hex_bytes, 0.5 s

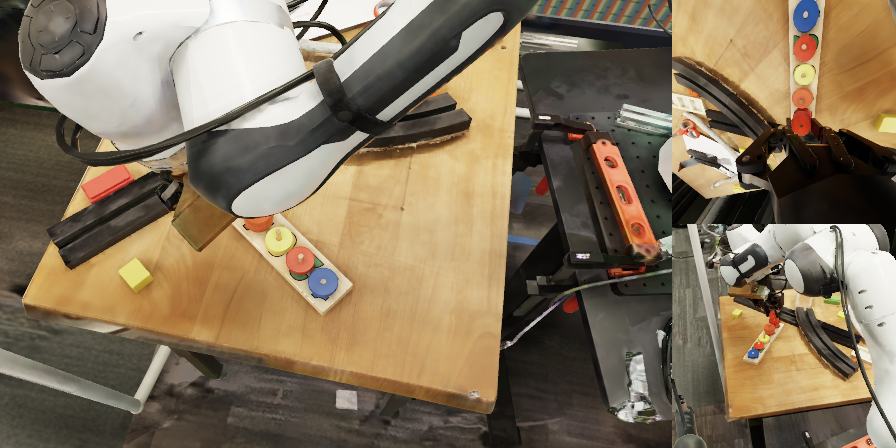R -126 559 341, 14 96 25, -74 26 -62, 35. Camera 634, 0 89 45, 100 0 0

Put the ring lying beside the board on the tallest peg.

80B7E18795C3AE0769FF0
